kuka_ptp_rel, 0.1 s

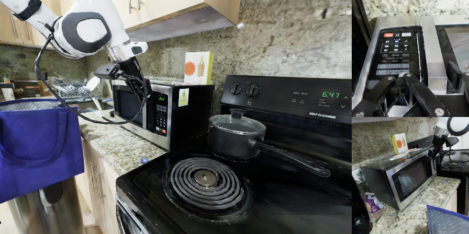R joints -19 1 21 -125 -2 155 4, 657 22 226, 49 0 -87, -1 100 0, 48. Camera 325 -461 329, 70 65 -29, 69 -72 5

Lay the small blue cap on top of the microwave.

PTP_REL {A1 0.09, A2 0.02, A3 -0.08, A4 0.02, A5 0.00, A6 0.01, A7 -0.02}
GRIP(48.4)
